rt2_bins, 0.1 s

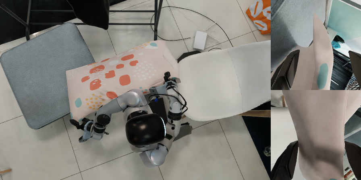R 189 217 727, 16 55 -82, -18 83 53, 71. L -358 121 585, -72 54 -44, -54 -2 84, 77. Camera -34 14 1878, 3 16 -99, 98 -21 0

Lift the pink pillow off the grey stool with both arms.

0 128 128 128 128 128 128 138 128 128 128 128 128 128 0
